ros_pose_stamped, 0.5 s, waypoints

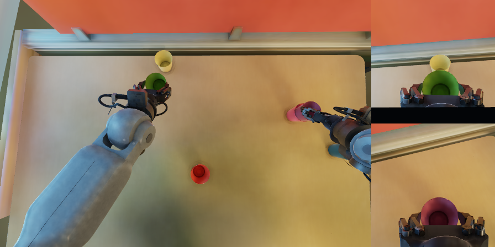R 717 -411 131, 46 -12 -88, -26 -96 0, 76. L 801 172 197, 68 -3 -74, -7 -100 -2, 75. Camera 588 62 808, 11 1 -99, 1 -100 -1
right_pose: {position: {x: 0.7166, y: -0.4107, z: 0.1307}, orientation: {x: 0.961, y: -0.129, z: 0.244, w: 0.031}}
right_gripper: {position: 0.0757}
left_pose: {position: {x: 0.8013, y: 0.1722, z: 0.1969}, orientation: {x: 0.931, y: -0.035, z: 0.363, w: 0.003}}
left_gripper: {position: 0.0754}

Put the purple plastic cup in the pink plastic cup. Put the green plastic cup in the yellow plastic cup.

right_pose: {position: {x: 0.6292, y: -0.3262, z: 0.1327}, orientation: {x: 0.965, y: -0.091, z: 0.245, w: 0.021}}
right_gripper: {position: 0.0353}
left_pose: {position: {x: 0.8017, y: 0.1716, z: 0.1979}, orientation: {x: 0.931, y: -0.035, z: 0.364, w: 0.004}}
left_gripper: {position: 0.0349}
